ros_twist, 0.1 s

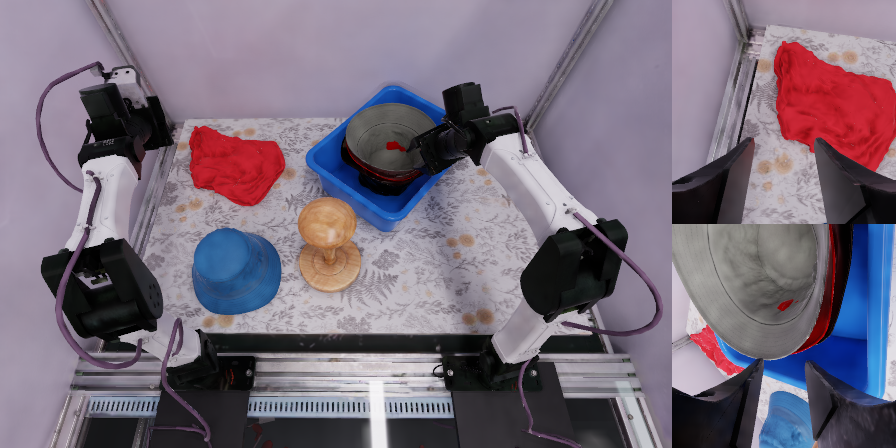R 430 -157 220, 58 15 -80, -68 -45 -58, 35. L 469 431 271, 88 15 -45, 17 -99 0, 50. Camera -123 12 859, 51 2 -86, 0 -100 -2

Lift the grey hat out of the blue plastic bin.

right_twist: {linear: {x: 0.005, y: 0.005, z: -0.003}, angular: {x: 0.07, y: 0.06, z: -0.05}}
right_gripper: {position: 0.035}
left_twist: {linear: {x: 0.000, y: 0.000, z: 0.000}, angular: {x: 0.00, y: 0.00, z: 0.00}}
left_gripper: {position: 0.050}
